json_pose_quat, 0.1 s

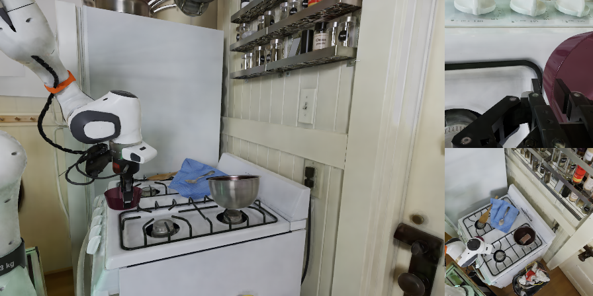R 320 115 32, 7 24 -97, 26 93 25, 21. Camera 62 -640 340, 64 75 -16, 76 -65 4
{"arm": {"position": [0.320, 0.115, 0.032], "rotation": [0.020, 0.134, 0.983, 0.123], "gripper": 0.021}}

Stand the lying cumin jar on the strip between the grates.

{"arm": {"position": [0.319, 0.114, 0.034], "rotation": [0.020, 0.135, 0.983, 0.123], "gripper": 0.020}}
